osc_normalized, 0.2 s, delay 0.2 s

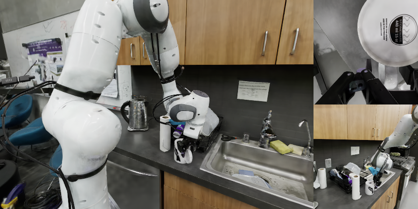R 508 51 63, 8 24 -97, 94 -33 0, 49. Camera -100 -397 516, 65 72 -25, 74 -67 -1

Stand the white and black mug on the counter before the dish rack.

[-0.004, -0.009, 0.027, 0.000, 0.000, 0.000, -0.10]
